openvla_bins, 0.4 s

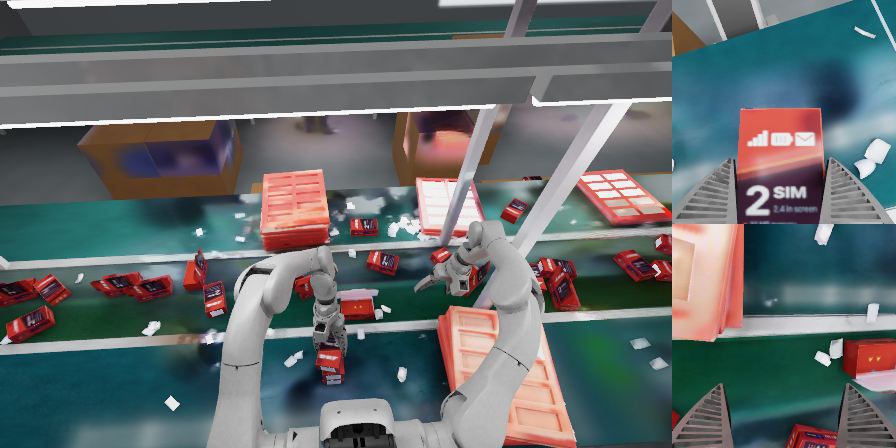R 374 262 1286, -24 60 77, -97 -12 -21, 118. L -18 445 1159, 6 86 51, -97 -7 23, 90. Camera 1324, -2 -68 -73

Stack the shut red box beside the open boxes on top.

128 128 128 128 128 128 251 131 136 134 120 89 107 106
